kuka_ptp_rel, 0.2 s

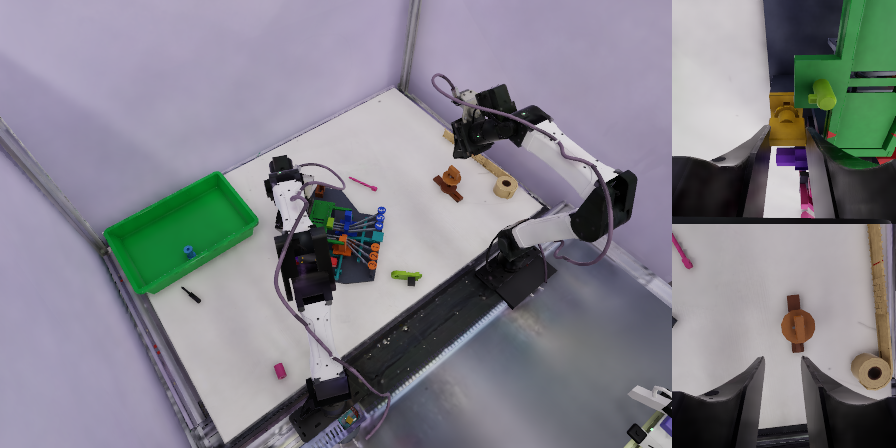R joints -7 61 62 -48 1 0, 277 -341 209, 65 -10 -76, -14 -99 1, 32. L joints -23 119 101 -57 6 25, 397 136 89, 18 -19 -97, -75 -67 -1, 32. Camera -167 411 1055, 45 -33 -83, -60 -80 0

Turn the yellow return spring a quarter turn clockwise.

R: GRIP(31.1)
L: PTP_REL {A1 0.25, A2 0.13, A3 -0.20, A4 -0.08, A5 0.23, A6 0.44}
L: GRIP(0.2)
